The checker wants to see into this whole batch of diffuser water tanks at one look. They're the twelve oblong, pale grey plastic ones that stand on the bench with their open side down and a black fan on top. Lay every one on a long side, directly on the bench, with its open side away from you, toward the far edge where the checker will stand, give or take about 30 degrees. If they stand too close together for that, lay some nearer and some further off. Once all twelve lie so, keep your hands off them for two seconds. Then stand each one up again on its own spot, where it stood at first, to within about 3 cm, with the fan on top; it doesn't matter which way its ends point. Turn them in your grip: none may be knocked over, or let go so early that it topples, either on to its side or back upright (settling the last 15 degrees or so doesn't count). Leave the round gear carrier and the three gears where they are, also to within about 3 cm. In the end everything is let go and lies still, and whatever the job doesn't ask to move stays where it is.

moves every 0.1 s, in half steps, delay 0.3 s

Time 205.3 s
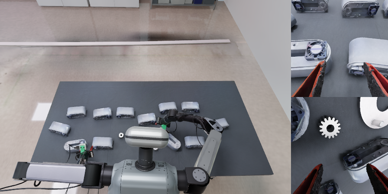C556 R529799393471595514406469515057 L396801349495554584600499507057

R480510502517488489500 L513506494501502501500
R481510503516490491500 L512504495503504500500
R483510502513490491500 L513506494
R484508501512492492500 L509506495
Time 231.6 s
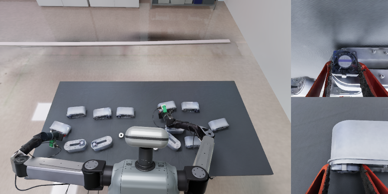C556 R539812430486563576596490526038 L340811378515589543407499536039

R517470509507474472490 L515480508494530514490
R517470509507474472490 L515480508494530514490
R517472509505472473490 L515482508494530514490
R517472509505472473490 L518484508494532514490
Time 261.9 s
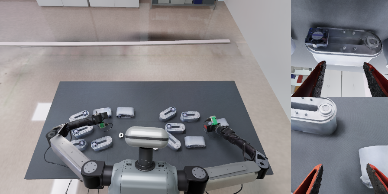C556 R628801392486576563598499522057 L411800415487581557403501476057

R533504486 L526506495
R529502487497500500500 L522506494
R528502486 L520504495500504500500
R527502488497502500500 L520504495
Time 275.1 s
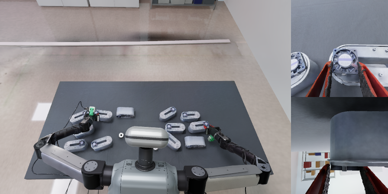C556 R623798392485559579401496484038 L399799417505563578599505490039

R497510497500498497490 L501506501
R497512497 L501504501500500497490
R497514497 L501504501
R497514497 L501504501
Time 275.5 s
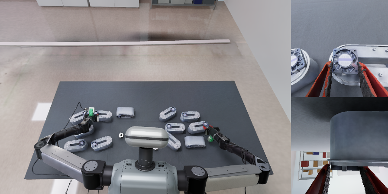C556 R622799392484559579402498481038 L398801417505562578600502492039

R500512497499498499490 L501506501501498499490
R500512497 L501506501
R500512497 L500506500
R497512497 L500504500
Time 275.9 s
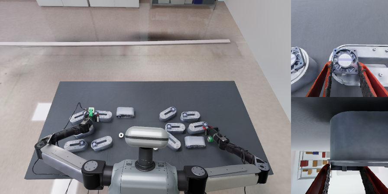C556 R622801392484559579402499481038 L398802417505562578600501492039

R497512497500498497490 L500504500500498497490
R497512497 L501504501
R497512497
R497508497
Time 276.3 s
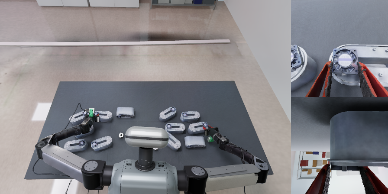C556 R622802392485559579402501481038 L398803417505562578600500493039

R499506499
R499504499
R500504497
R500504497
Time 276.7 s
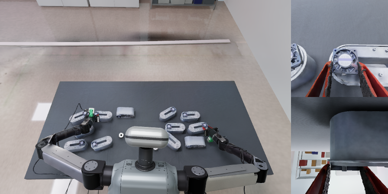C556 R622803392484559579402501480038 L398804417505562578600500494039

R499502499
hold
hold
R499500499500500500521 L500500500500500500520
R499500499500500500521 L500500500500500500520
R500500500500500500518 L500500500500500500518
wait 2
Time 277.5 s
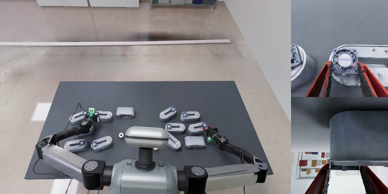C556 R622803392484559579402501480047 L398804417505562578600500494047

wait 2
R500480500 L500484500
R499460499 L500466500
R497458500 L503466500
R509464498 L504478499
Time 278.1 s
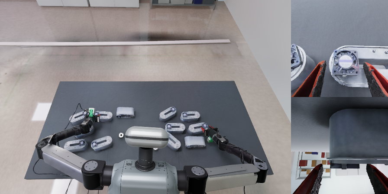C556 R622804392484560579402501480057 L398804417505562578600499494057

R502476493500504500500 L513488496501498501500
R495480488 L523488495
R491484484497502500500 L529488496503500500500
R488486478496502498500 L527490497
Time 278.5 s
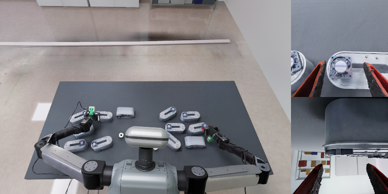C556 R620799391484560578402500480057 L400799418506562578600499494057

R491488481 L527494497
R488488481497504500500 L527494497503500500500
R488492478 L528494498
R485494478497502500500 L527498497
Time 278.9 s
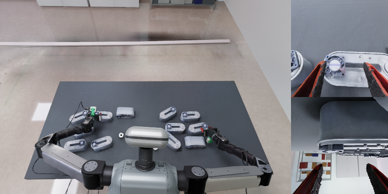C556 R617797388485562577402500481057 L403797417504561579600500495057

R488496478496502498500 L529500496501500499500
R487500474496504498500 L527498497
R486500475 L529500496503502500500
R486502475494502500500 L529500496
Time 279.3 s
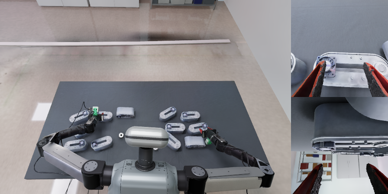C556 R614795385486563576402500482057 L408796417504560580600500495057

R487502474494504500500 L529502496501500499500
R487500477 L527502494
R486502475496502498500 L530502494501500499500
R486504472493502498500 L529504496
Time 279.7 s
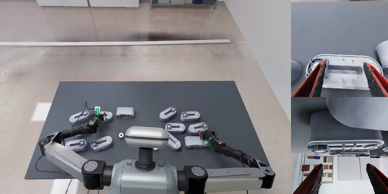C556 R611795380488565575401500484057 L412795417504558581600500496057

R486502475 L527504494501500501500
R486502475497504500500 L527504494
R487504474496504498500 L530504494501500499500
R483506475 L529504496
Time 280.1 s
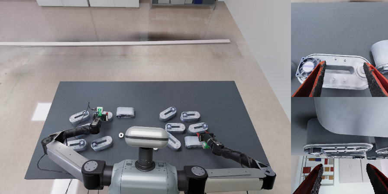C556 R608796376489567573401499486057 L416795416503557582600500497057

R484506477494502500500 L529506493
R484506474494504500500 L529506493503500500500
R484504477 L527504494
R483506475496502501500 L530508494
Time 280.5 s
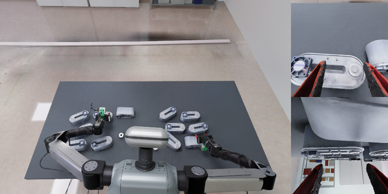C556 R604796372491569572401500487057 L421795416503556583600500497057

R483506472494502500500 L529506496501500499500
R483506475 L527506494
R481506477494502500500 L527506494
R483508475494504500500 L527506494503500500500
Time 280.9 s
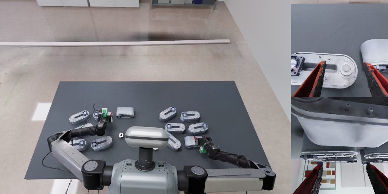C556 R601797368492571570401500489057 L425796416502555584600500498057

R480506478 L527506494
R481508477497502500500 L530510491
R477510475494502500500 L530510494
R478510476 L526508495501500499500
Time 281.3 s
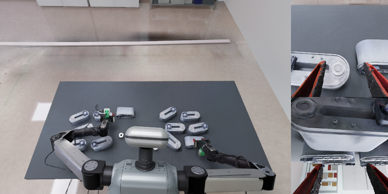C556 R599798364495573569400500492057 L429797415501553585600500498057

R477508478496500501500 L526508495
R480508475494502500500 L524510494
R477508478 L524510494500498500500
R478508479496502501500 L523510495
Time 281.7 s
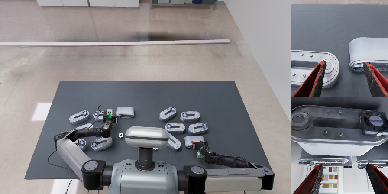C556 R596799360496574567400501493057 L434798415502552585600500498057

R480508481 L523510495503500500500
R480508481 L519510497
R482508484496500501500 L514512495
R485508484 L513510496
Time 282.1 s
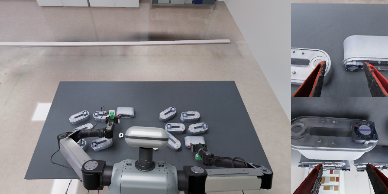C556 R593800356498576565400501495057 L439799414501552586600500499057

R485506487 L511510498
R487506485497502500500 L510510496
R488506487 L509508498
R485506489 L507508499501498499500
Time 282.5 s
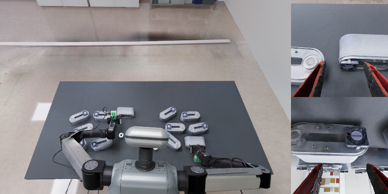C556 R591801354498577564400501496057 L441800414502551586600500498057

R488506490 L506508497
R489504491 L504508496
R492504491499500501500 L503506497
R493504493 L501506499
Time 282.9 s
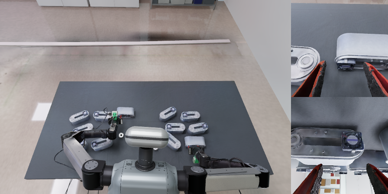C556 R589802352499577563400502497057 L443801414501550586600499499057

R493504493497502500500 L501506499
R493504493 L500506497
R489502494 L500506497
R490502492 L500506497
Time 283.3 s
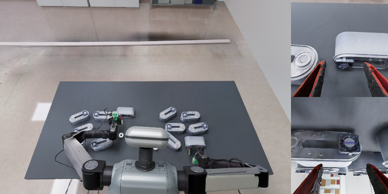C556 R588803351499578563400502497057 L444802413501550586600499499057

R492504491 L501506499
R493504493 L501506499
R492504494497500503500 L501506499
R490504492 L500506497
